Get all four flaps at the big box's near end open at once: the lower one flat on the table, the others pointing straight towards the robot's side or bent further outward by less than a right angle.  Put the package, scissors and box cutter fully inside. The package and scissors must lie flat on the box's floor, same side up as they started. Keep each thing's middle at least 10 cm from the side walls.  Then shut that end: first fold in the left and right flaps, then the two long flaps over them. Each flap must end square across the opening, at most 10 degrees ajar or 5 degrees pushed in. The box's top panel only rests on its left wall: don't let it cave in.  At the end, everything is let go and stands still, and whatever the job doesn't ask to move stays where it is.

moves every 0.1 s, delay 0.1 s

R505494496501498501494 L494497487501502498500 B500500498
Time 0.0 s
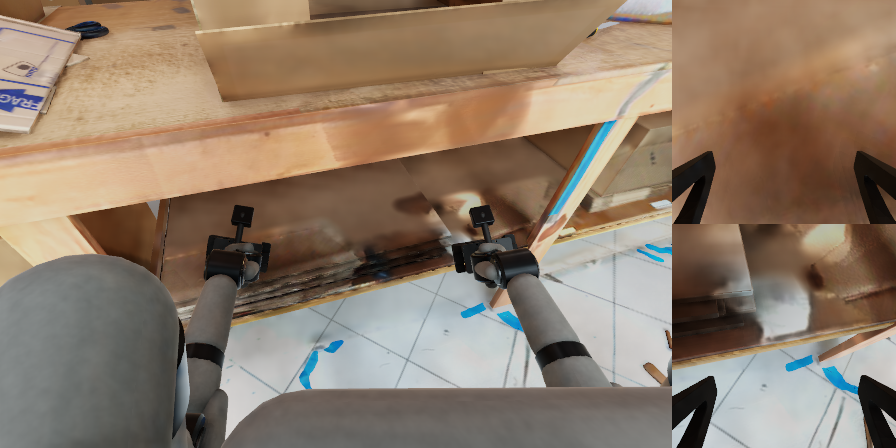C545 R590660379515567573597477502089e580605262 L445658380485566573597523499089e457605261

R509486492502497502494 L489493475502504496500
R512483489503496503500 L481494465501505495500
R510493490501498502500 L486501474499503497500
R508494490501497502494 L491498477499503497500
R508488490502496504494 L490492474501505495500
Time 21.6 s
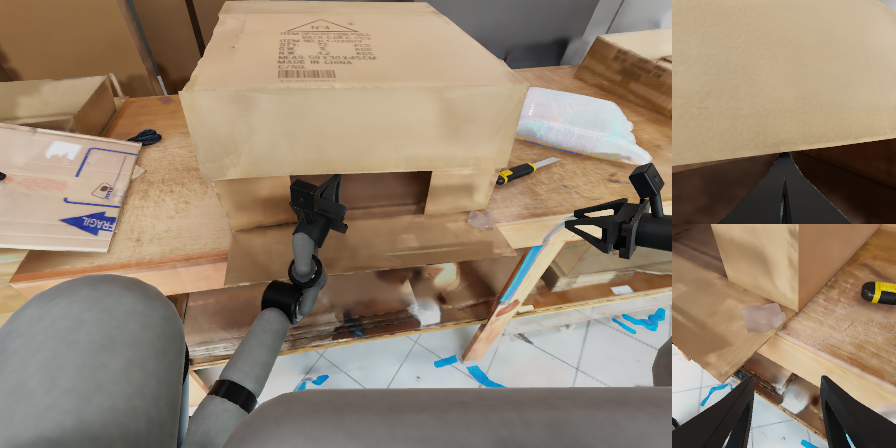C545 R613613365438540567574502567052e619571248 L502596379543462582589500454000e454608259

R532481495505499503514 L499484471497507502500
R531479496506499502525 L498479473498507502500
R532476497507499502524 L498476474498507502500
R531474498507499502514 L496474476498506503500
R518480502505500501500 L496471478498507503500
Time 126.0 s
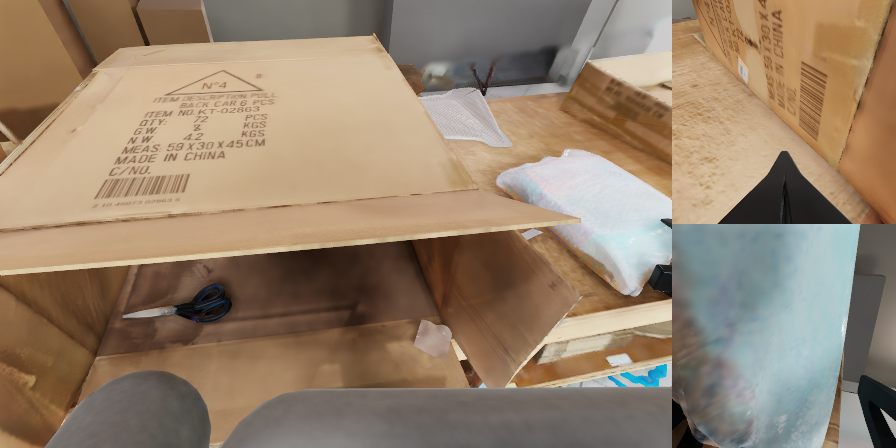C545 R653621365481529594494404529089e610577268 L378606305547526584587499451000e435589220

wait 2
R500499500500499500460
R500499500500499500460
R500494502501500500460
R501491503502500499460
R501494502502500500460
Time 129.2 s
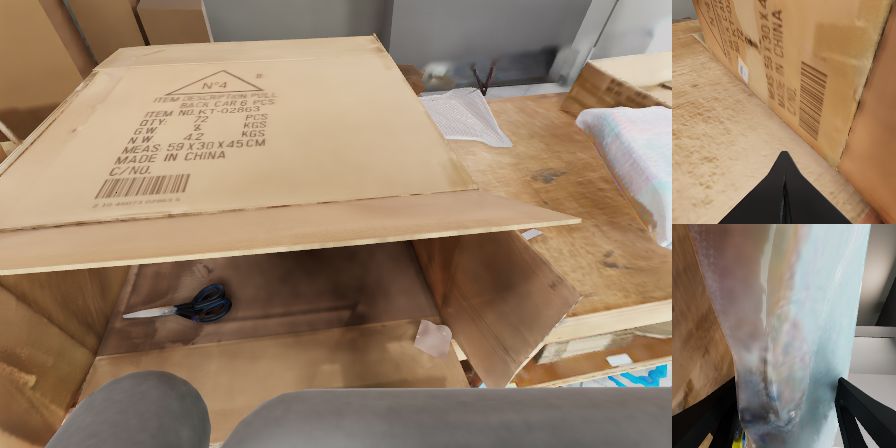C545 R662592352509504600499400505058e596595251 L378606305547526584587499451000e435589220

R510488483503510500490
R501497495501503500490
R496503502
R496501502
R495500503
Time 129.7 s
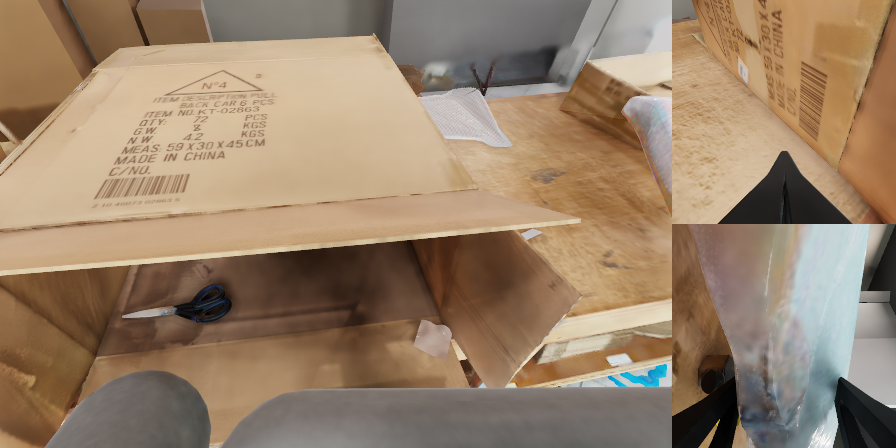C545 R666588346522500598500400500058e590599248 L378606305547526584587499451000e435589220

R495501502
R497501502
hold
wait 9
B497503500
B494507500
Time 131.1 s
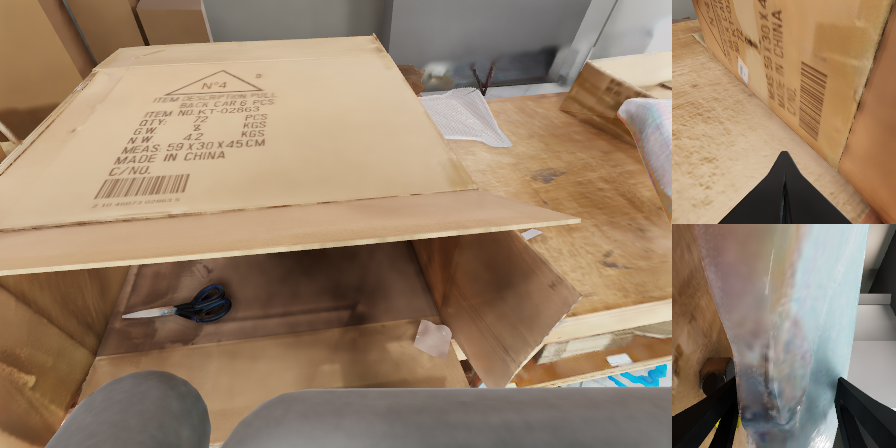C545 R665589346521501598500400501057e590599248 L378606305547526584587499451000e435589219

B491510500
B488513500
B487514500
B487515500
B487515500
B487515500
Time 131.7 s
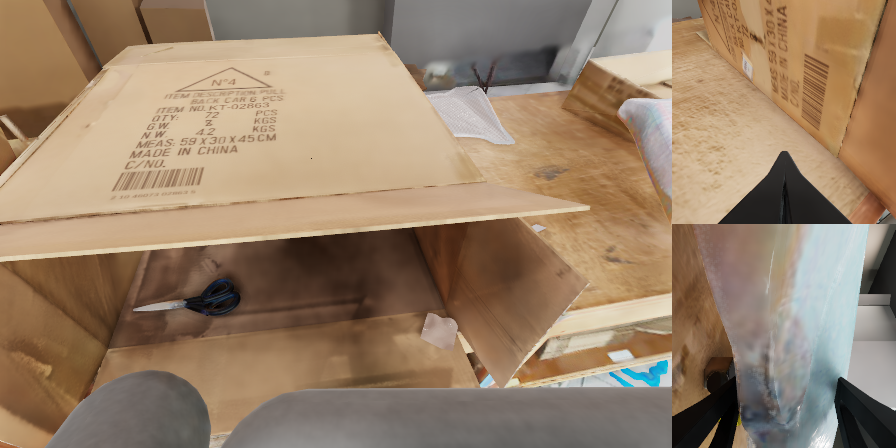C545 R664594338522501598500400501057e588604240 L377612299548526584587499450000e433595213

B487515500
B487514500
B487514500
B487514500
B487515500
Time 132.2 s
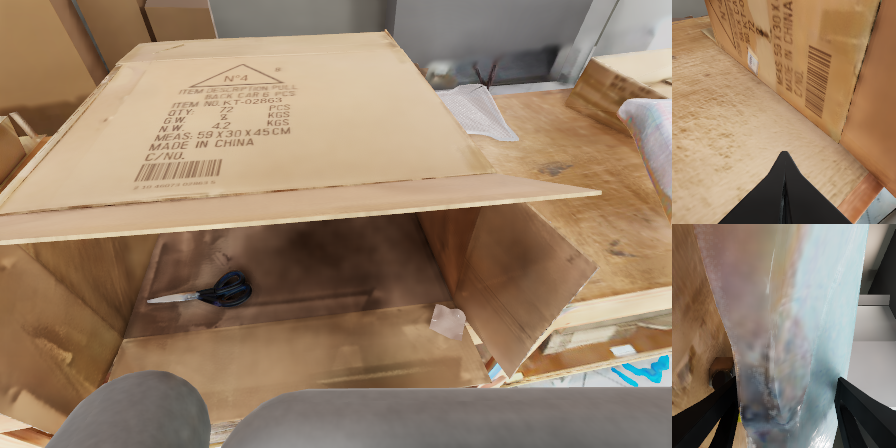C545 R665590338523501597500400501057e588600241 L377608302549526583586499450000e432590215

B487515500
B487515500
B487515500
B487514500
B487514500
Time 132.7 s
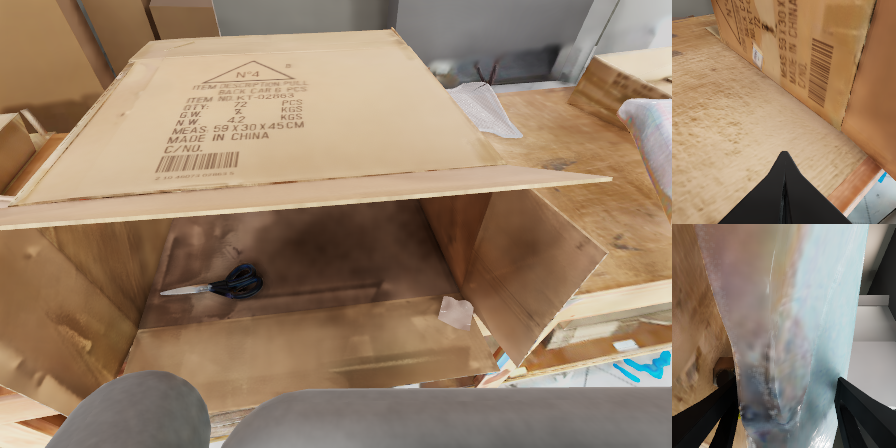C546 R666590339523501597500400501057e589600242 L378608302549526583586499450000e433590216

B487514500
B487514500
B487515500
B487515500
B487515500
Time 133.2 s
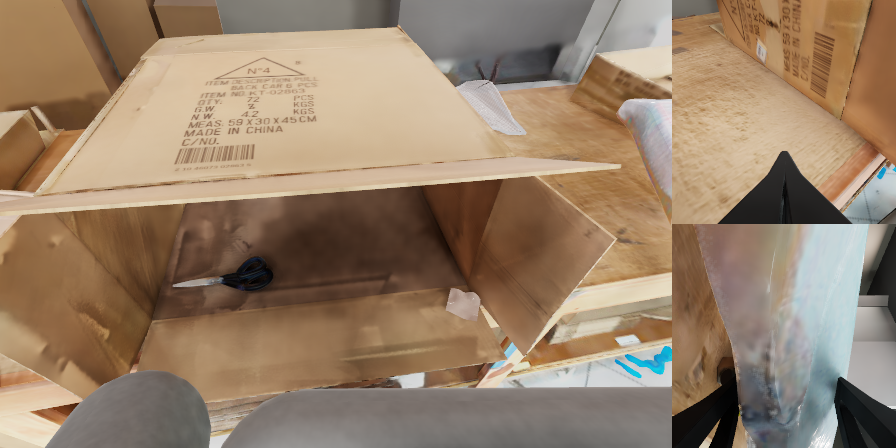C545 R665589342522501598500400501057e589599245 L378607303548526584587499451000e434590217

B487515500
B487514500
B487514500
B487514500
B487514500
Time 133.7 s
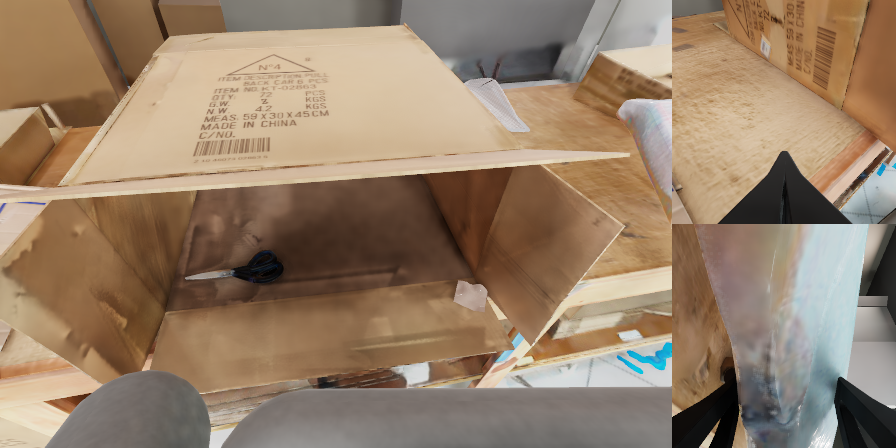C545 R665588342521501598500400501057e589598244 L378605300547526584587499451000e435588215

B487515500
B487515500
B487515500
B487515500
B487514500
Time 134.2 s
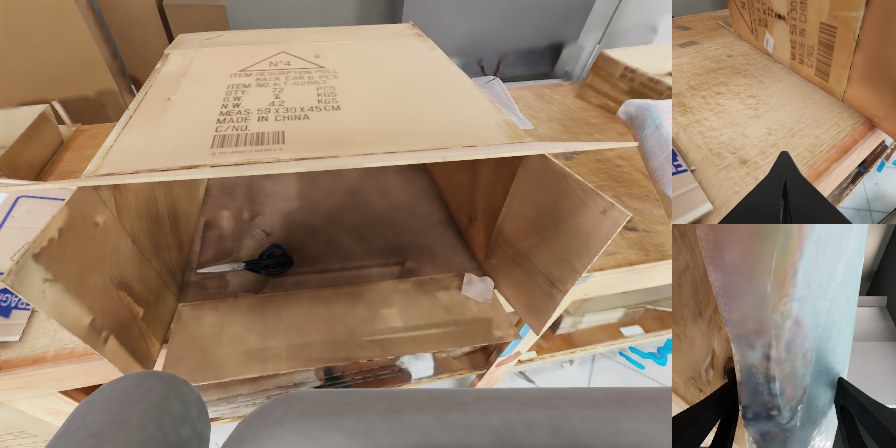C546 R663593339521501598500400501057e587603241 L376611299548526584587499451000e432594213

B487514500
B488514500
B488514500
B487515500
B487515500
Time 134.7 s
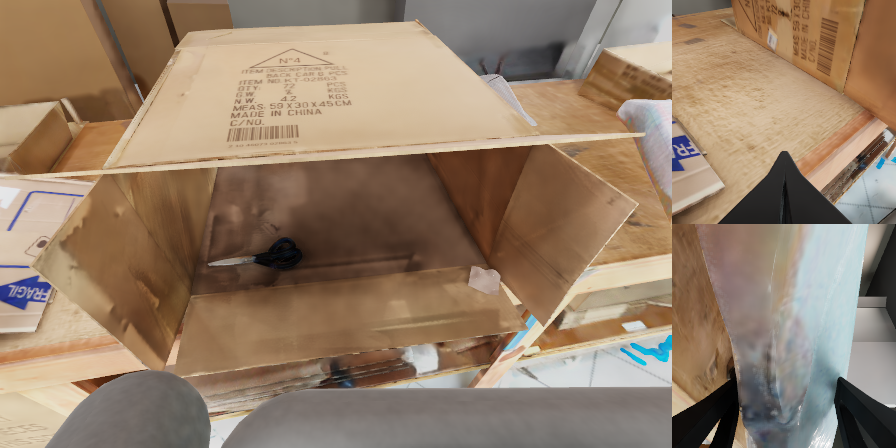C546 R666594338521501598500400501057e591604240 L379611297547526584587499451000e436594212

B487515500
B487515500
B487514500
B487514501
B487514500
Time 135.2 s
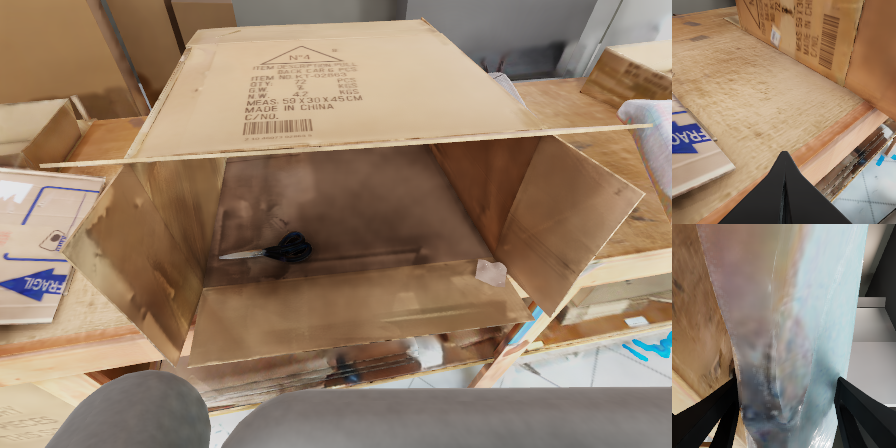C546 R664596334524501597500400501057e585606239 L376613302550526583586499449000e430596215

B487515500
B487515500
B487515500
B487515500
B487514500
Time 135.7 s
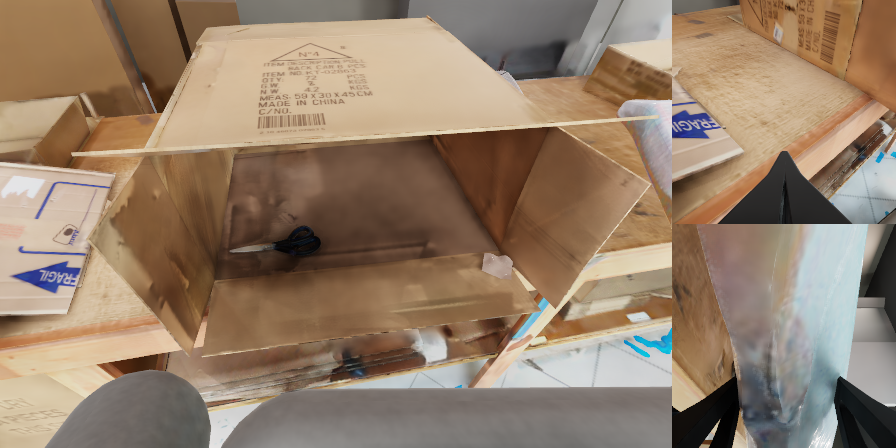C545 R664588341522501598500400501057e588598243 L377606301548526584587499451000e433589216

B487514500
B487514500
B487514500
B487515500
B486511503
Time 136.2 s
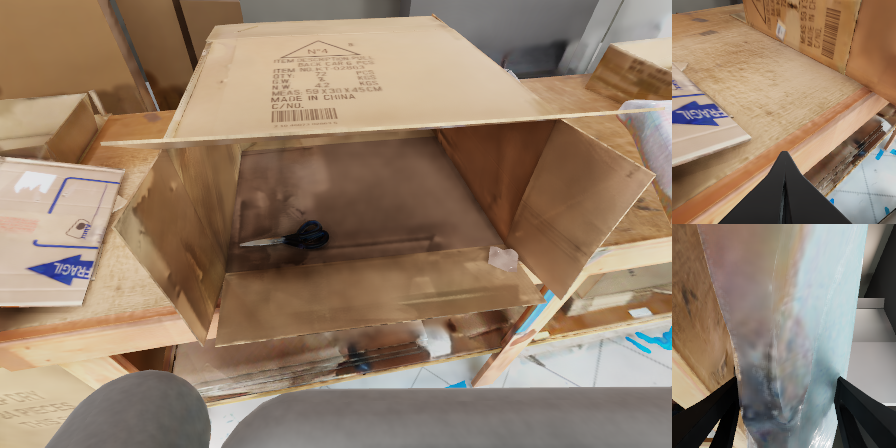C546 R667594339522501597500400501057e590604242 L379611302549526584587499450000e435594215

B484507505
B483503507
B482501507
B481500507
B481499508
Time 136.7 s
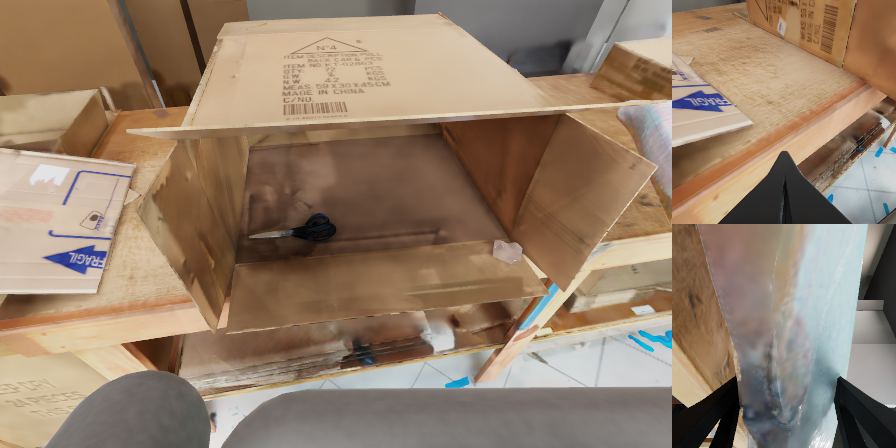C545 R665591338523501597500400501057e588601242 L377608304549526583586499449000e432591217

B481498508
B481498508
B481498508
B481498507
B481498507
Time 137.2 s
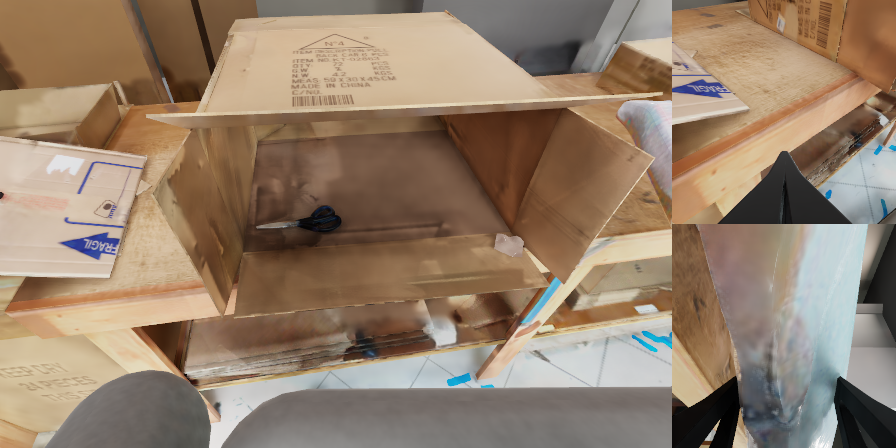C545 R664590339522501597500400501057e588601242 L377608302549526584587499450000e433591216

B481498508
B481498508
B481498508
B481498508
B481498507
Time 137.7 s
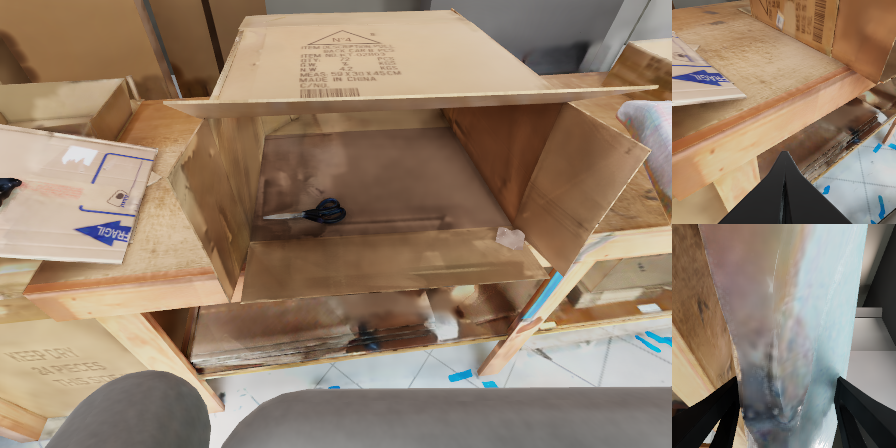C545 R664590338522501598500400501057e588600241 L377607301549526584587499450000e433590215

B482498507
B482498508
B482498508
B481498508
B481498508
